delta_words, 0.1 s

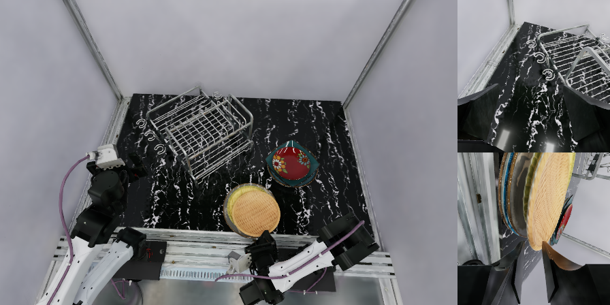R 135 907 195, -19 55 81, -13 -84 53, 21. L -328 703 389, -21 16 96, 97 -8 22, 87. Camera 994, 1 86 51, 100 -1 0

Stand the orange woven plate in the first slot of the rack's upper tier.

R left 5 down 7 away 10 tipaway 0 close 1 L right 0
